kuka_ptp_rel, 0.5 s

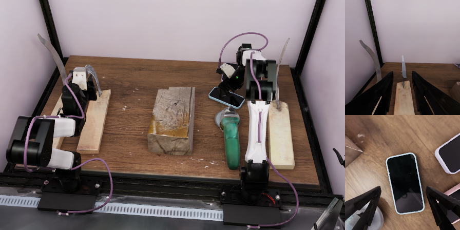R joints 1 132 107 -51 -19 -47, 502 -244 51, 23 32 -92, 77 -64 -3, 87. L joints -4 57 12 46 -7 -1, 333 305 226, 100 5 3, 5 -100 1, 35. Camera -668 -92 1045, 71 5 -70, 8 -100 0

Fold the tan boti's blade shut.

R: PTP_REL {A1 1.42, A2 -16.49, A3 -22.55, A4 10.42, A5 4.39, A6 12.70}
R: GRIP(87.8)
L: PTP_REL {A1 0.43, A2 0.60, A3 -0.08, A4 0.18, A5 0.62, A6 -0.24}
L: GRIP(36.4)
